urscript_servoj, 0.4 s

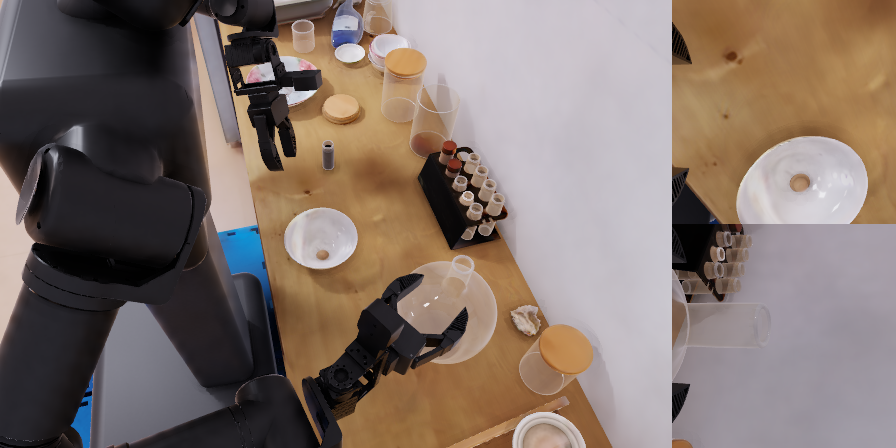R joints 37 -33 -5 -120 -24 -6 20, 387 -224 220, 84 52 -14, 53 -85 2, 78. L joints 33 61 9 -139 85 67 16, 197 198 115, 12 -44 -89, -48 -81 34, 68. Camera 141 -545 935, 13 56 -82, 97 -22 0
servoj([0.6393, -0.5766, -0.0803, -2.0872, -0.4269, -0.1028, 0.3457]) # right
rq_move(46) # right
servoj([0.5773, 1.0644, 0.1621, -2.4332, 1.4900, 1.1660, 0.2834]) # left
rq_move(72) # left

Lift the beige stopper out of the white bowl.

servoj([0.8129, -0.6795, -0.1468, -2.4603, -0.5000, 0.3443, 0.1636]) # right
rq_move(44) # right
rq_move(74) # left
